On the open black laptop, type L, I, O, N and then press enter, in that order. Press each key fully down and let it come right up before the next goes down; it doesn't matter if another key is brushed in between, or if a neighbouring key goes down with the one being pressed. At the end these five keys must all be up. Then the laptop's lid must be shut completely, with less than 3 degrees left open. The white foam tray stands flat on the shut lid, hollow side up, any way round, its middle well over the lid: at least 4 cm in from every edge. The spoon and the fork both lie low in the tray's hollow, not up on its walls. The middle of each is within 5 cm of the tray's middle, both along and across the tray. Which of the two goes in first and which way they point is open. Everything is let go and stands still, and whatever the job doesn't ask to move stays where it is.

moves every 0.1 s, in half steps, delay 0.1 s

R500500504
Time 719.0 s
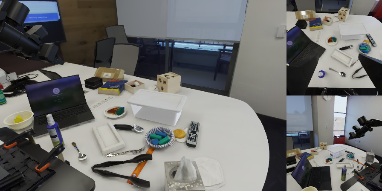C526 R412542415536568564587500451086

R503504519500498500500
R504506538500496500500
R506510559500492500500
R507516578500490500500
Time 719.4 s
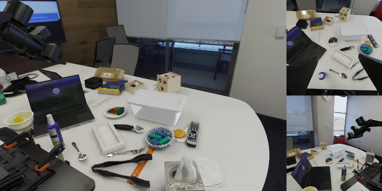C526 R413543422534568565588500453086

R505526595500490500500
R501538608498488499500
R495548619498486499500
R489562627497484501500
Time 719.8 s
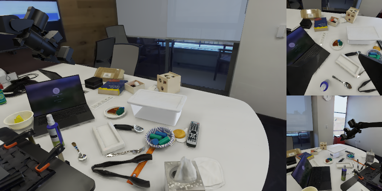C526 R413551442528569567592500461086

R481576632499484502500
R471590635500484500500
R461606633498482499500
R453616626498482499500
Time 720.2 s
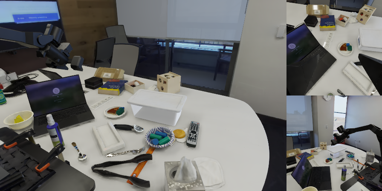C526 R406573472518571568596500474086

R444628616497484501500
R436634604500484500500
R432640589500484500500
R429640573498484499500
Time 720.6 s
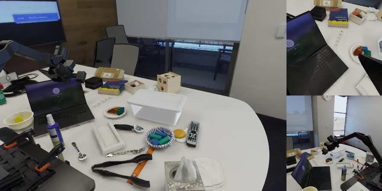C526 R395598489511572569599500484086

R431636558497486501500
R432628546499486502500
R439616533500488500500
R446600521500490500500
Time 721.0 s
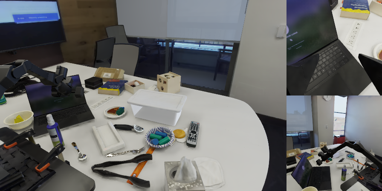C526 R382625498504573569600501494086

R458578513500492500500
R469556507500494500500
R483532506
R494512504
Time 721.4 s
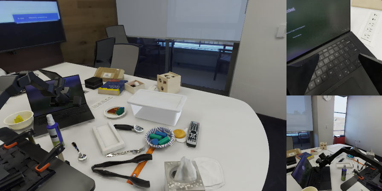C526 R375638500501573568600501498086

hold
hold
hold
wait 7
R498508499498500499460
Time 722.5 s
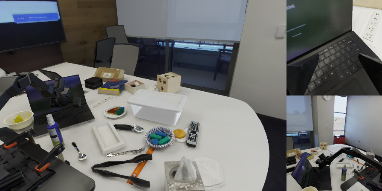C526 R375638500501573568600501498079

R500514500500500500460
R500516500500498500460
R501518498498498499460
R500516500498500499472
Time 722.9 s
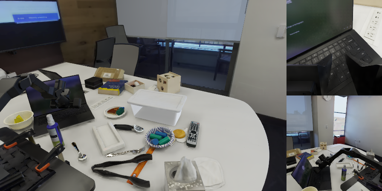C526 R375641500500573568600501498008

R500514500500500500484
R500514500
R498514499
R500514500
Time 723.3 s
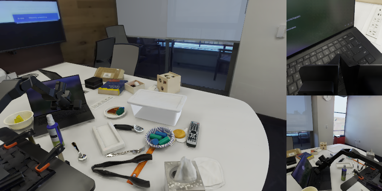C526 R375643500500573568600501498000

R498516499
R500516500
R502516501
R502518501
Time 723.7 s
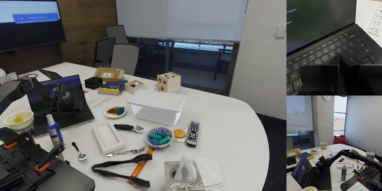C526 R375646500500573568600501498000

R500516500
R500510500
R500504500
R499494497
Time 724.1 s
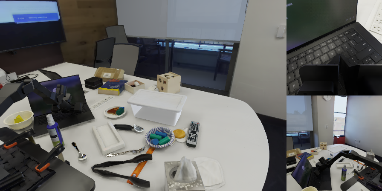C526 R375648500500573568600501498000

R499480497
R499484497
R487490499
R478496502
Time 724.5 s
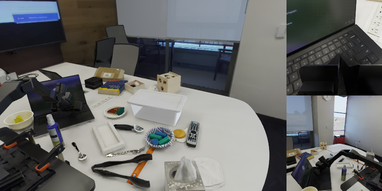C526 R374645500500573568600501499000

R473498502
R474498505
R472500504
R480502502
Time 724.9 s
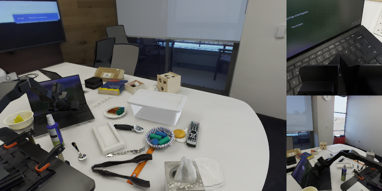C526 R369645501500573568600501499000

R491508501
R497516501
R502518501
R500518500
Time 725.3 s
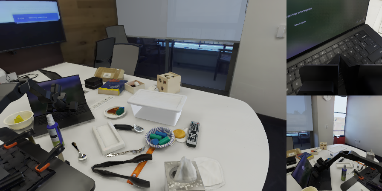C526 R367647501500574568600501499000

R500510500
R500506500
R501492498
R501478498
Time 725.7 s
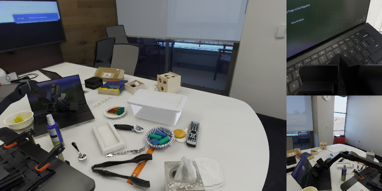C526 R367647501500573568600501499000

R500482496
R509490504
R518496509
R523498512
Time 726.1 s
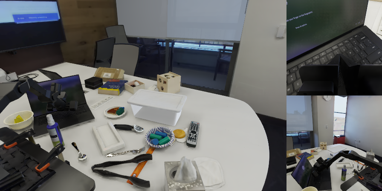C526 R370645502501573568600501498000

R520498510
R512508507
R503516503
R500518500
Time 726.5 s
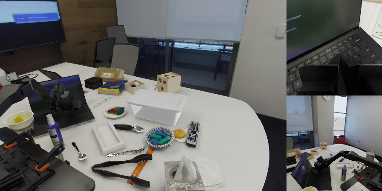C526 R372646503501573568600501498000

R500518500
R500510500
hold
R499492497
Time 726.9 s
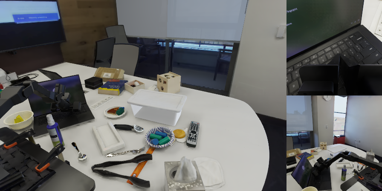C526 R372648503501573568600501498000

R501480498
R499482497
R496490488
R490500477
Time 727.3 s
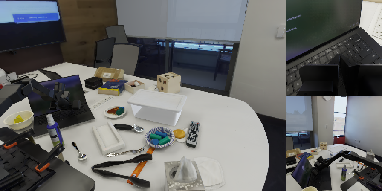C526 R371645502501573568600501498000

R489504469
R488500471
R492500473
R494500483
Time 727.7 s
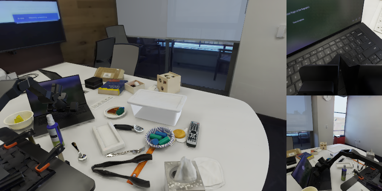C526 R369645497500573568600501499000

R492502482
R492500477
R490502472
R490502472
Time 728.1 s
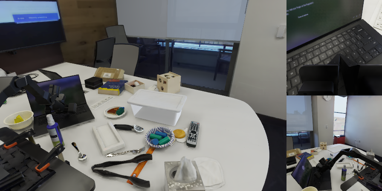C526 R367645492500573568600501499000

R492502477
R497508490
R501516498
R500518500
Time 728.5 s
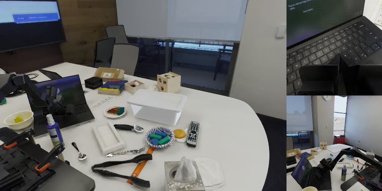C526 R366647490500573568600501499000

R500518500
R500510500
R500504500
R501492498
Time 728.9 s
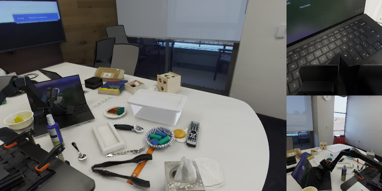C526 R366648490500573568600501499000

R499480497
R499482497
R510490506
R521496513503504499500
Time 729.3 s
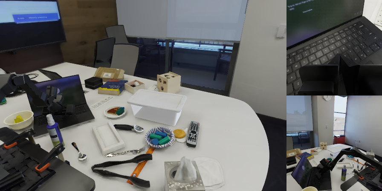C526 R367645491501573568600501498000

R523498518
R522496520504504500500
R525498519504502500500
R525498519504502500500
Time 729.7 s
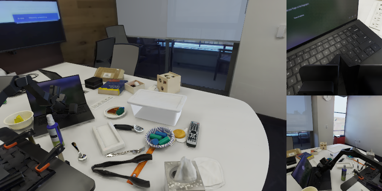C526 R372645494503571570600500496000

R526498517504504500500
R521498517
R521500517504502500500
R523500518504502500500
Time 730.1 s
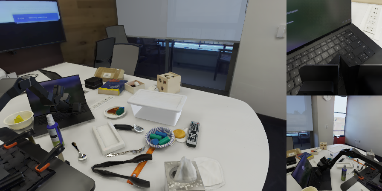C526 R377645498504569572600500494000

R526500517504504500500
R523498518
R525498519504502500500
R523500518504502500500
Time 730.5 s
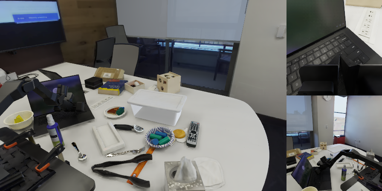C526 R382645502506567574600501492000

R523500518504504500500
R522498520504504500500
R525498519504504500500
R526500517504502500500
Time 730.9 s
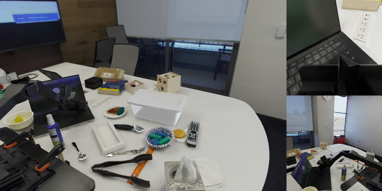C526 R386645506508564576599501489000

R522498515
R511506509
R503514503
R498520499
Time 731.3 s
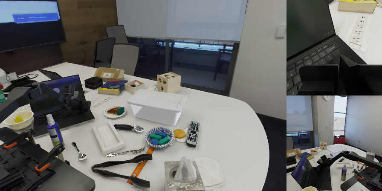C526 R388647507508564577599501489000

R500518500
R500510500
R500504500
R499494497
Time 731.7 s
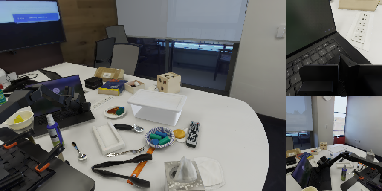C526 R388648507508563577599501489000

R499480497
R499482497
R499476497
R500474496
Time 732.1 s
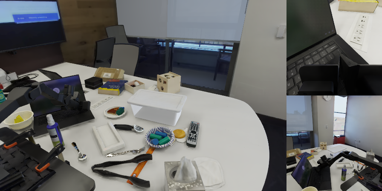C526 R388644507508564577599501489000

R499472493
R500468494
R499470493
R500480496
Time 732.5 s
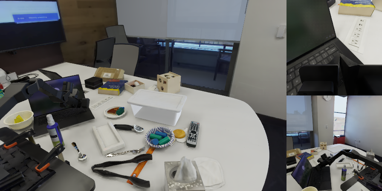C526 R388638506508564577599501489000

R499492497
hold
hold
hold
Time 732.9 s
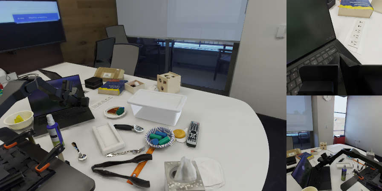C526 R388637505508564577599501489000

hold
R469500496497496497500
R394506485489484489500
R308510463480468479500
R253512434475456472500
R254510409474452468500
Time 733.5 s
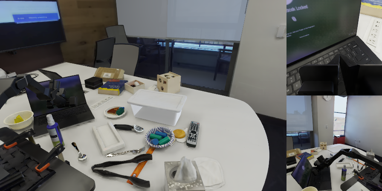C526 R350638496500573568598486514000

R299506405480458470500
R375504430487472479500
R455504469495488491500
R496500494
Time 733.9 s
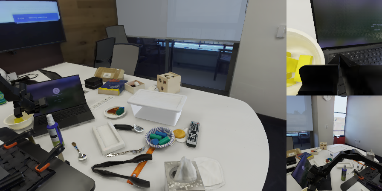C526 R328639485498578562592477532000

R506502500
hold
hold
hold
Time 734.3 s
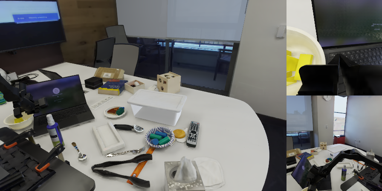C526 R328639485498578563592477532000

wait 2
R496500505
R490502509
R488502508
R487504505
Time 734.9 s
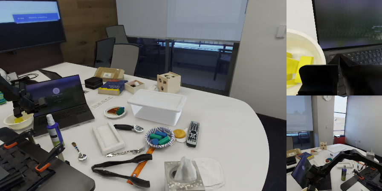C526 R327638486498578563592476533000

R489504506
R491504505
R493504506
R494502504
